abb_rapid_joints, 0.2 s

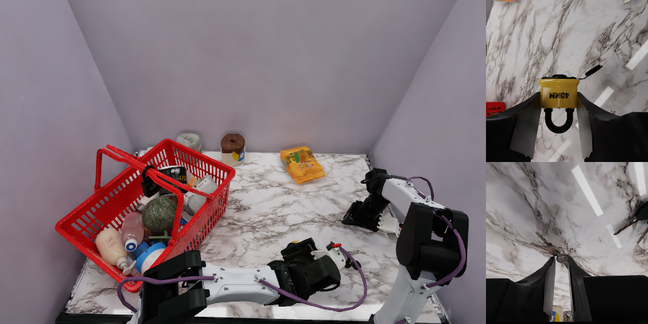R joints -13 113 83 -60 -1 108, 380 -349 50, 1 3 -100, -86 51 1, 17. L joints -75 116 79 -6 -42 10, 241 -137 100, 78 -35 -51, -62 -54 -57, 44. Camera -79 30 826, 70 1 -72, 2 -100 1
T_ROB_R: MoveAbsJ [-13.1,113.4,83.5,-59.6,-1.3,108.0], vmax, fine, tool0;
T_ROB_R: g_MoveTo 17.0;
T_ROB_L: MoveAbsJ [-75.1,116.3,79.4,-6.2,-42.1,9.6], vmax, fine, tool0;
T_ROB_L: g_MoveTo 43.7;

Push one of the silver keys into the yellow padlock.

T_ROB_R: MoveAbsJ [-13.2,113.9,83.5,-59.4,-1.1,107.8], vmax, fine, tool0;
T_ROB_R: g_MoveTo 2.0;
T_ROB_L: g_MoveTo 29.7;
